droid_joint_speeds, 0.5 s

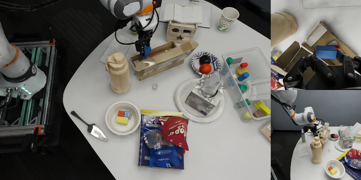R joints 25 19 -11 -126 -18 146 58, 548 108 121, 7 -21 -98, 48 86 -15, 58. Camera 468 -476 909, 3 43 -90, 100 -6 0

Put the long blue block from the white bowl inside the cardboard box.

[-0.01, 0.19, -0.03, 0.03, -0.04, 0.17, 0.02, 0.58]
